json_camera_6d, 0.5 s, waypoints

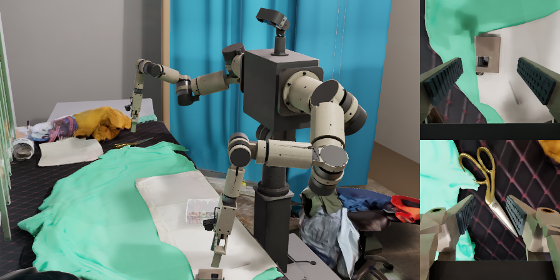R -375 -59 2352, -17 94 30, -20 -33 92, 42. L 13 327 1343, -21 92 34, -1 -35 94, 70. Camera 842, 0 -94 -34
{"right": {"position": [-0.375, -0.059, 2.352], "rotation": [-0.964, -0.098, -0.247, -0.202, -0.334, 0.921], "gripper": 0.042}, "left": {"position": [0.013, 0.327, 1.343], "rotation": [-0.978, -0.190, -0.084, -0.013, -0.348, 0.937], "gripper": 0.070}}

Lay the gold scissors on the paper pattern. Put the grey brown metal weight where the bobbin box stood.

{"right": {"position": [-0.385, 0.006, 2.373], "rotation": [-0.960, -0.086, -0.265, -0.223, -0.333, 0.916], "gripper": 0.042}, "left": {"position": [0.000, 0.373, 1.357], "rotation": [-0.978, -0.204, -0.045, 0.028, -0.340, 0.940], "gripper": 0.070}}
